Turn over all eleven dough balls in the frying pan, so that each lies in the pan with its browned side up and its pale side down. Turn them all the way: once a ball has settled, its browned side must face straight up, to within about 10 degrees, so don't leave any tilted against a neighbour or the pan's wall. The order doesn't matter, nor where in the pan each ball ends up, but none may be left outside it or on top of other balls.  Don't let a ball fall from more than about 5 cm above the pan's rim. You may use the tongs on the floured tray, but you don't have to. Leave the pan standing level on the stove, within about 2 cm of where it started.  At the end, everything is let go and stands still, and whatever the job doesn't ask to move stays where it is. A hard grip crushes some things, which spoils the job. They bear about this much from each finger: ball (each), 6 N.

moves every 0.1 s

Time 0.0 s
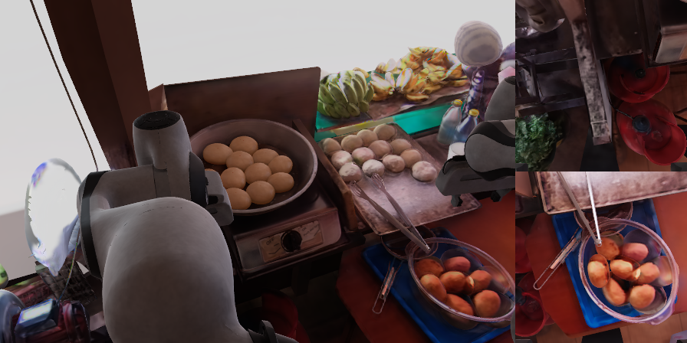C542 R619676420501600496599500516078e639586310 L466673389502600499597498523079e491587277

R494504513502498503500 L497498496500498500500
R489509525504497506500 L494496492500496500500
R483515536505495509500 L488493485500493500500
R479520542504493512500 L484489478500490500500
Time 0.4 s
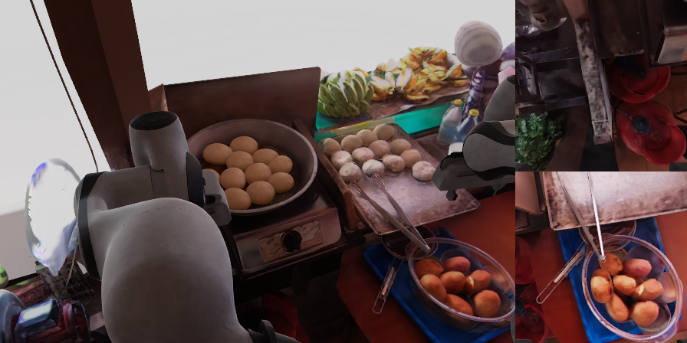C542 R617676426496600503598503519078e639585314 L464673388503600499597497526078e492588277

R477523546503493513500 L481486473500489501500
R481520538501494510500 L485487476501491501500
R481521539501494509500 L485487473501490502500
R480521540502494510500 L484488470500489503500
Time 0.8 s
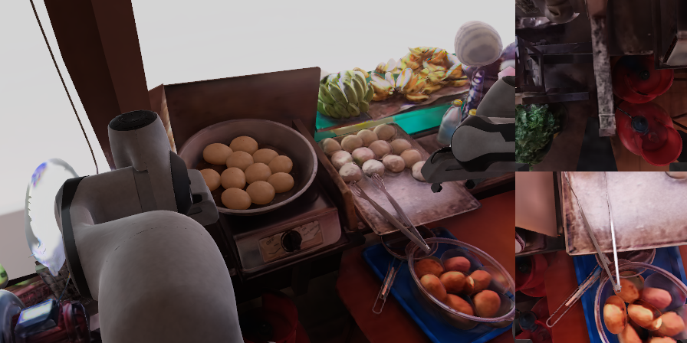C542 R612681437486599507596512525078e639582327 L459669383504600499594496534078e495590273

R478523544504493512500 L481488467500488503500
R483520535503494510500 L484492471500490503500
R484524536505494509500 L484492470500490503500
R483526538507494509500 L483492468500489503500
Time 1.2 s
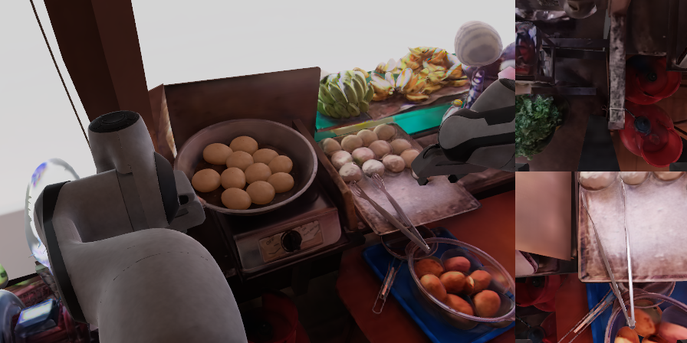C542 R608686447475596512593520531078e637580340 L454665377504600499590497543078e498593268

R480529541509493511500 L481491465500487502500
R485524531507495507500 L486494471500490502500
R488528530509496505500 L483492467500489502500
R488531529512497505500 L480490463500487503500
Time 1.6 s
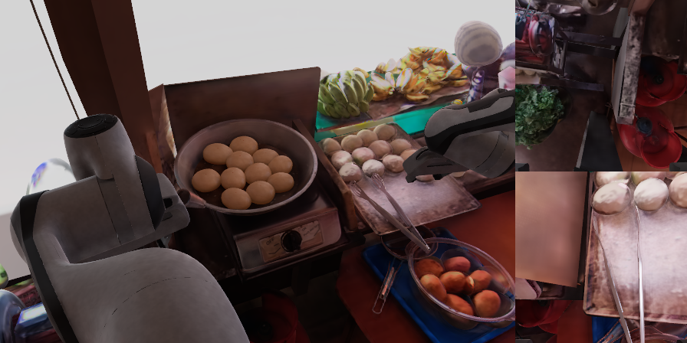C542 R603692456465592520589525538078e634581351 L449662370504600499585497553078e503596265

R490527523511497504500 L483491467500488503500
R493529520511498502500 L480488464500486503500
R494528518512499502500 L479486461500485503500
R495523515510499501500 L482488466500487503500
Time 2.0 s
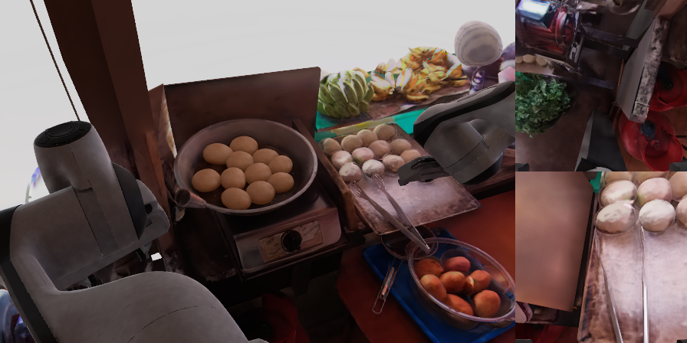C542 R601699461460586531587525543078e629582359 L443659362503600500578498563078e508600263

R496524513510500500500 L480486465500486502500
R496524512511501500500 L478484463500485502500
R496521510510500499500 L481487468499487502500
R497524509510500499500 L479485466499486502500
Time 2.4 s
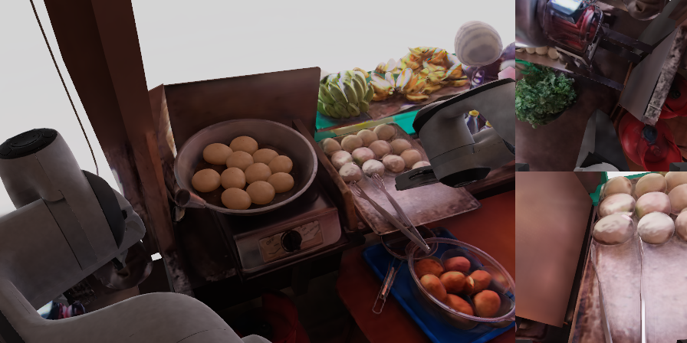C542 R601703462458582539586522545078e625584364 L437655354503600501570498572078e513602262

R497525509511501499500 L478484464499484502500
R497522508510501499500 L482486468499487502500
R498525507510501498500 L482486468499487502500
R498526507511501499500 L484488470499488502500
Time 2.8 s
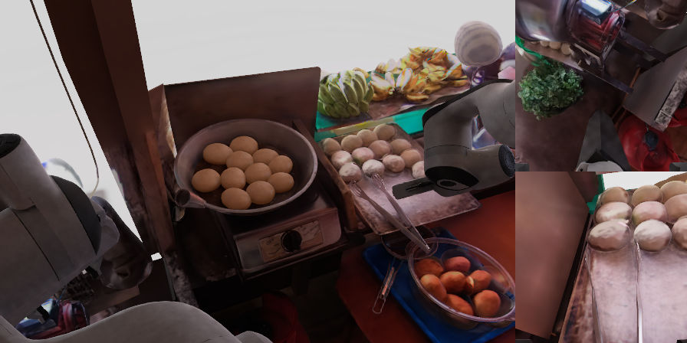C542 R600709463459576550587517546078e622586370 L430651346502600501559498581078e517603264

R498526506512500500500 L486489472499488502500
R500521506508500500500 L491492478499491502500
R501520506508500500500 L495494483499494502500
R500518506508501500500 L497496487498496502500
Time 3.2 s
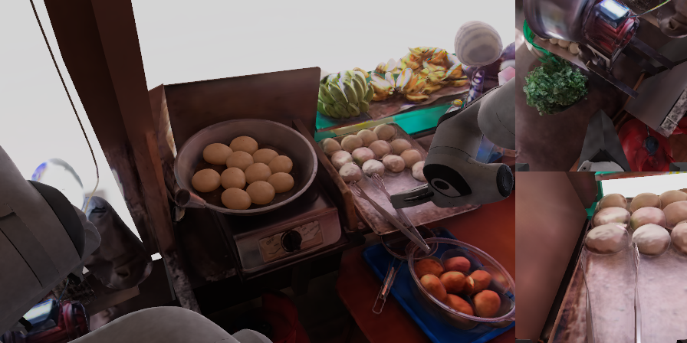C542 R600714464458571557587513548078e620588374 L426649341501600501553498585078e519603265

R499518505509501500500 L499497489498496501500
R499518503507500500500 L499497489498497501500
R500518501506500500500 L499498489499497501500
R500517499506500500500 L499498489499497501500
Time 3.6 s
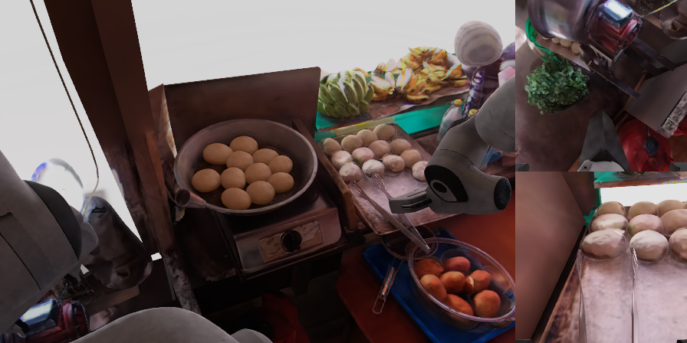C542 R600717465458566562587511548078e619589376 L426648340501600501551498586078e519603265

R500516498506500500500 L499498490499497501500
R500516497506500500500 L499498490498497501500
R500513497504501500500 L500498491498497501500
R500510497 L500499491498498501500
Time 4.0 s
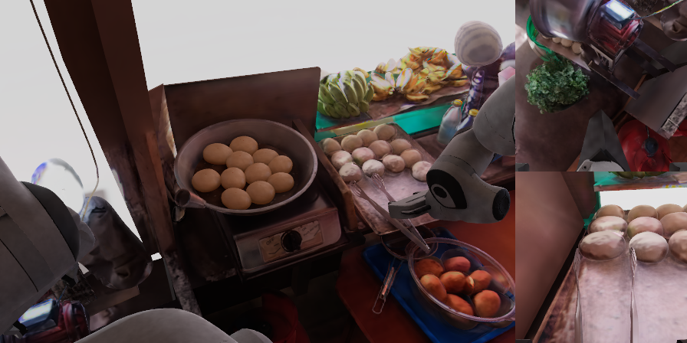C542 R600720465457562565587509549078e618590378 L425648339501600501550498587078e519603266

R499507498 L500499492
R499505498 L500499492
R499505498 L501499493
R499505498 L501499495
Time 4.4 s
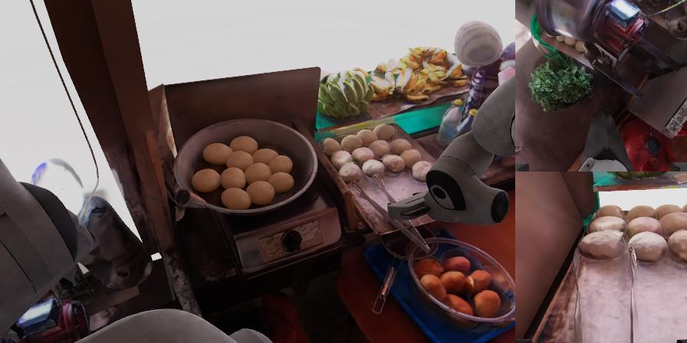C542 R600721465458562566587508548078e617591379 L425648338501600500549500587078e519603266

R500505498 L501499497
R500503499 L501500499
hold
hold
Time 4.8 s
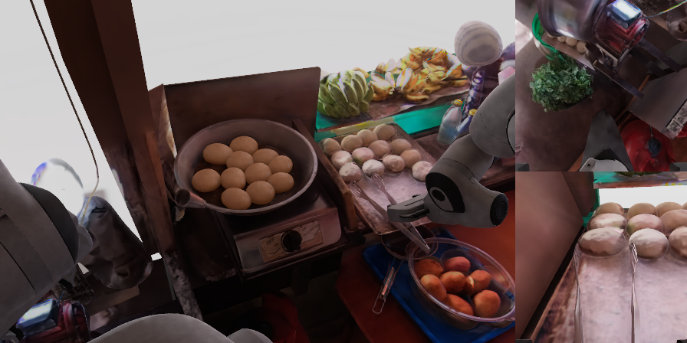C542 R600722465458562566587508548078e617591379 L425647337501600500549500587078e520604265

L501502501
L501502501
L501502501
L501502501
L501502501
L501502501
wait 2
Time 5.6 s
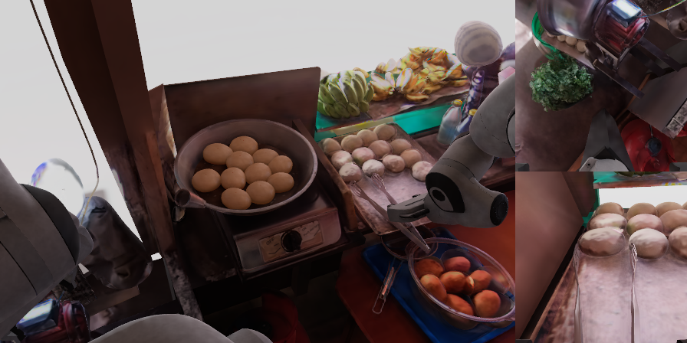C542 R600722465458562566587508548078e617591379 L425648337501600500549500587078e520604265

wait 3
R499502501
R499504503
R499507504
R498510504
R498513505
